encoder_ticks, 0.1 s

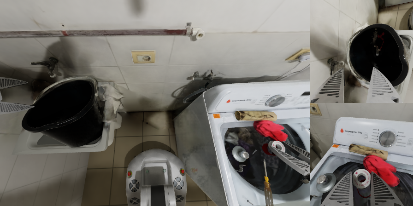R joints -92 -54 45 -110 26 -61 49, 504 -518 75, 70 19 -69, 27 -96 1, 52. L joints -35 60 100 -68 -1 16 -69, 711 487 203, 46 11 -88, -88 -11 -47, 78. Camera 532 23 560, 36 -2 -93, -3 -100 1
998,1436,2557,801,2349,1348,2604,52,1654,2727,3181,1270,2032,2226,1266,78

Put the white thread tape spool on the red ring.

972,1430,2566,822,2353,1370,2607,49,1654,2727,3181,1270,2032,2226,1266,80
